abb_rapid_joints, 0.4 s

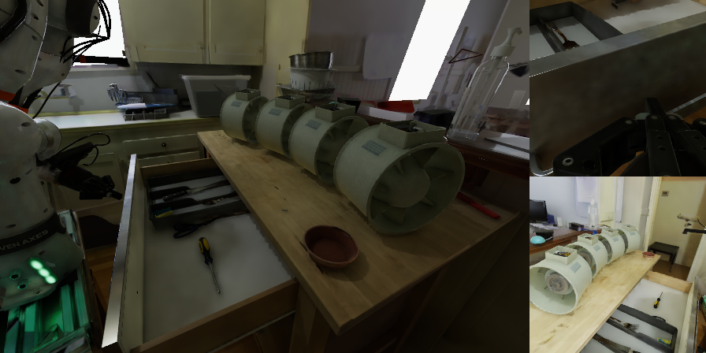R joints 31 33 49 -150 -64 91 5, 185 182 -81, 64 -63 -43, -70 -71 0, 0. Camera 141 -597 321, 60 66 -45, 75 -66 3
MoveAbsJ [30.7,32.6,48.5,-149.8,-63.6,90.9,4.6], vmax, fine, tool0;
g_MoveTo 0.2;

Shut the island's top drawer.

MoveAbsJ [32.3,34.8,47.7,-147.6,-63.1,88.7,4.7], vmax, fine, tool0;
g_MoveTo 0.3;
